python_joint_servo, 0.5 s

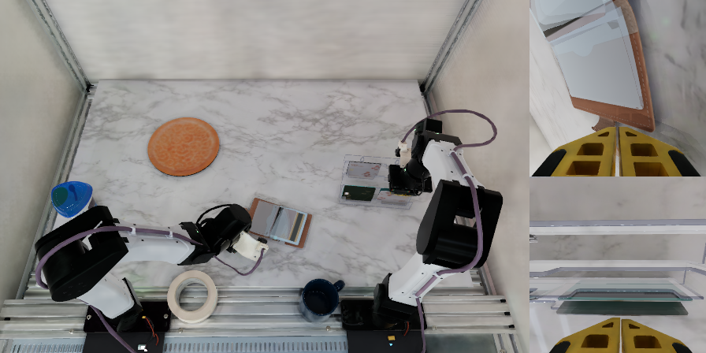R joints -14 96 66 -55 -2 -9, 302 -379 68, 10 1 -100, -11 -99 -2, 0. L joints -56 89 32 8 -18 77, 232 33 25, 58 -36 -73, -57 47 -68, 0. Camera -164 -6 944, 51 -2 -86, -1 -100 1
right.servo_j([-0.242, 1.667, 1.160, -0.964, -0.042, -0.166])
right.gripper.move(0.000)
left.servo_j([-0.983, 1.557, 0.562, 0.136, -0.312, 1.345])
left.gripper.move(0.000)

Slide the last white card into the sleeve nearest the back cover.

right.servo_j([-0.248, 1.617, 1.105, -0.968, -0.041, -0.171])
left.servo_j([-0.983, 1.573, 0.575, 0.129, -0.311, 1.343])
